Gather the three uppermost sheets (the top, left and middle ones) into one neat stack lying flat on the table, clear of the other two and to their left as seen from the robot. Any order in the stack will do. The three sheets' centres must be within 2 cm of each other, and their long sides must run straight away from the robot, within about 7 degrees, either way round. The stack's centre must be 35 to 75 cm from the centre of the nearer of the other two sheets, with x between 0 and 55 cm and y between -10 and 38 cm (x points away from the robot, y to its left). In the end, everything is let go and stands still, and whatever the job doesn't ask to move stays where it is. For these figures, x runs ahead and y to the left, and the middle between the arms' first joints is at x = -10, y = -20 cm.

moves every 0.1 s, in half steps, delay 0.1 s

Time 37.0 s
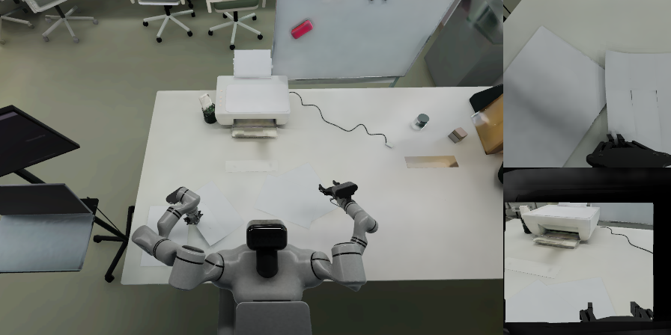C562 R585813398477560577596500528066e578773289 L420840357490600501583508556008e404750310

L452500482499518503493
L442500478499530503493
L450500481500518504493
L452500482499518503493
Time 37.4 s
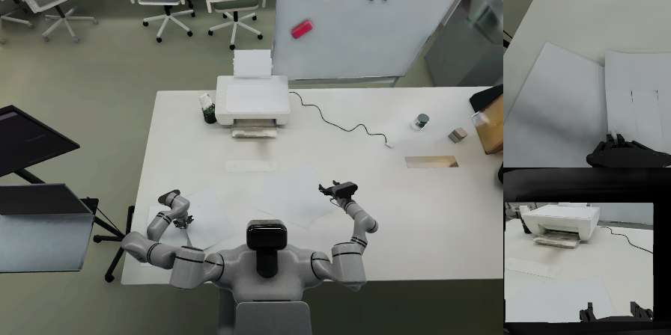C562 R585813398477560577596500528066e578773289 L411840354489599502589509544008e399746304

L444500482499528503493
L448500482500516504493
L451500482499518503493
L442500483499528503493
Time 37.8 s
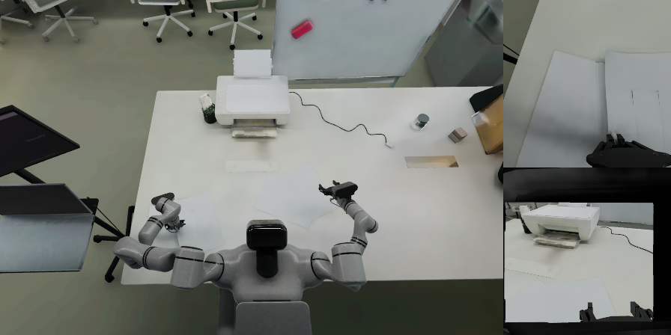C562 R585813398477560577596500528066e578773289 L401840350488599504595511528008e395742299

L449498483500516504493e490490476
L452500484499518503493e493492477
L441504485499528503493
L451502487499516503493
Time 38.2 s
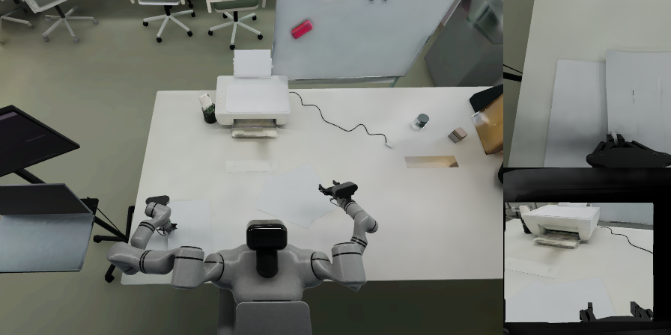C562 R585813398477560577596500528066e578773289 L391840347487599506599513510008e392739294

L453502490499506503493
L442506491500506500493
L451504491
L457504495
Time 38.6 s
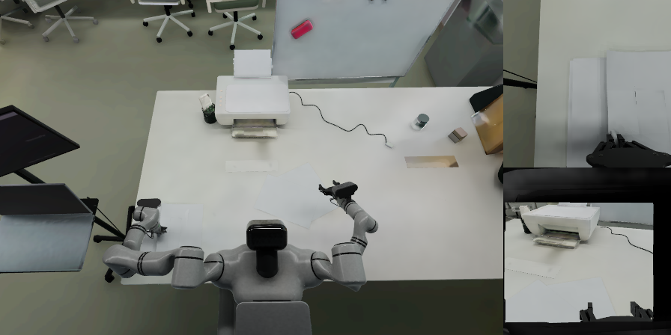C562 R585813398477560577596500528066e578773289 L380841345486599506599514503008e391737291

L456508498
L453506497
L479504502
L484504504
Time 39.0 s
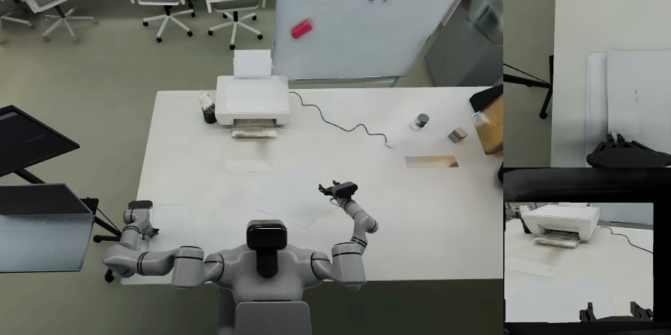C562 R585813398477560577596500528066e578773289 L371843343486599506599514503008e391737291

L479506504
L479504502
L486504503
L488504504
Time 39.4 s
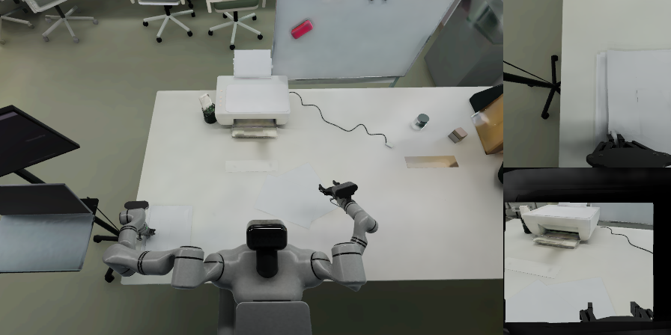C562 R585813398477560577596500528066e578773289 L367843343486599506599514503008e391737292

L490504503
L491502505
L488502504
L491502505
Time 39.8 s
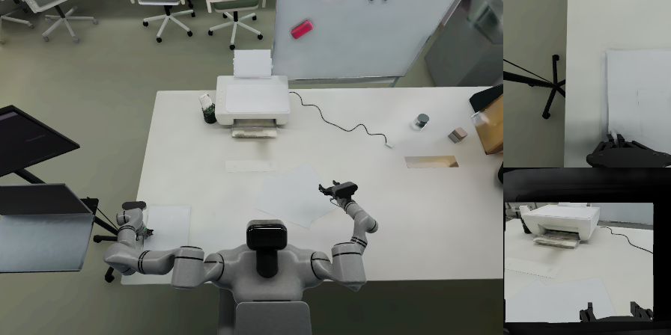C562 R585813398477560577596500528066e578773289 L363844343486599506599514503008e391737293

L497502504500500500533
L502502504500502500533
L502502504500502500525
L501502502500500500507
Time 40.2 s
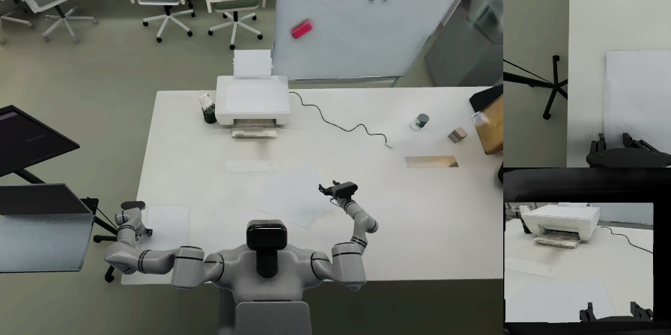C562 R585813398477560577596500528066e578773289 L363844343486599506599514503037e391737294

hold
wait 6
L499478498
L501456497
L495440494
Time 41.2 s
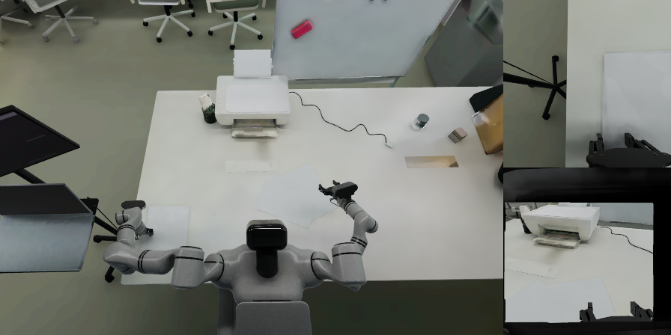C562 R585813398477560577596500528066e578773289 L364842344486599506599514503040e391736293

L495436489
L494434488
L493434486
L495436480
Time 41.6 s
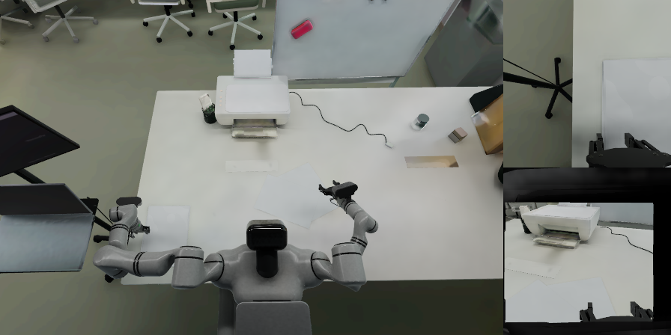C562 R585813398477560577596500528066e578773289 L364827342486599506599514503040e387727288

L494436479
L495462485
L495486494
L501498497
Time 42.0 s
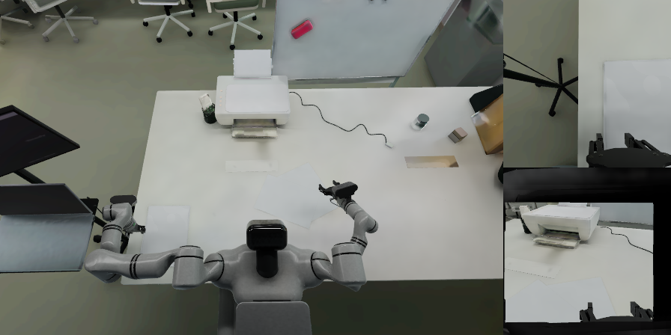C562 R585813398477560577596500528066e578773289 L363820340485599506599514503040e386721285

hold
hold
hold
hold
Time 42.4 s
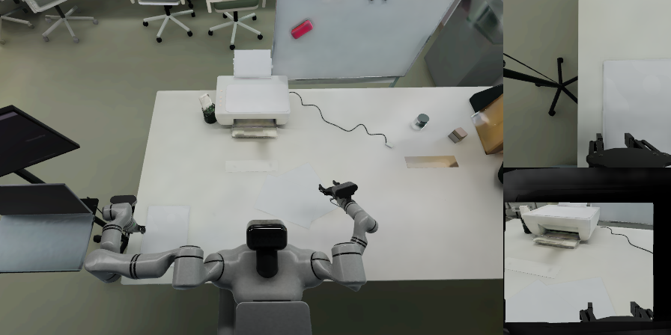C562 R585813398477560577596500528066e578773289 L363819340486599506599514503040e386721285

hold
hold
hold
hold
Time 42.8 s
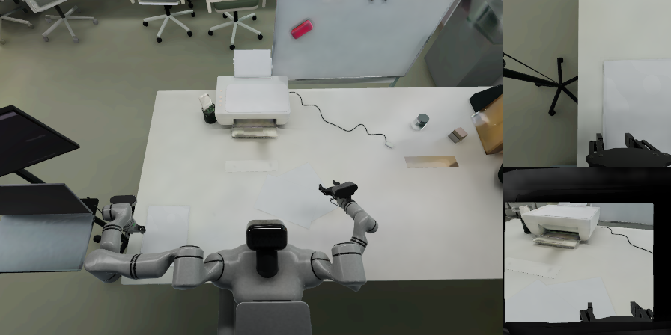C562 R585813398477560577596500528066e578773289 L363819340486599506599514503040e386721285

hold
hold
hold
hold
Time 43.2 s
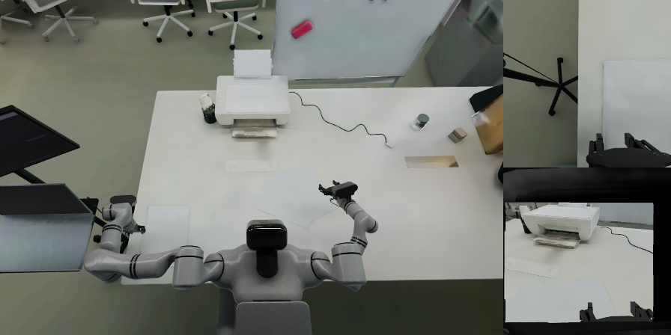C562 R585813398477560577596500528066e578773289 L363819340486599506599514503040e386721285

done
